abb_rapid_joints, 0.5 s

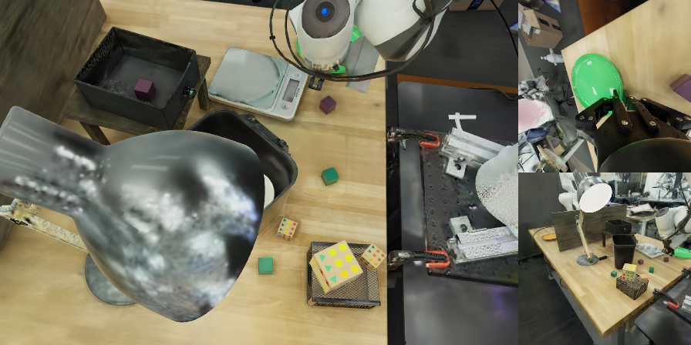R joints -22 28 -11 -138 -81 156 59, 357 -292 18, -12 -50 -86, 19 84 -51, 15. Camera 439 331 691, 4 -44 -90, -99 -13 2
MoveAbsJ [-21.8,27.7,-10.7,-138.5,-80.8,156.2,58.8], vmax, fine, tool0;
g_MoveTo 14.6;

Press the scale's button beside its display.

MoveAbsJ [-21.9,27.4,-10.7,-138.9,-81.0,157.1,58.7], vmax, fine, tool0;
g_MoveTo 11.2;
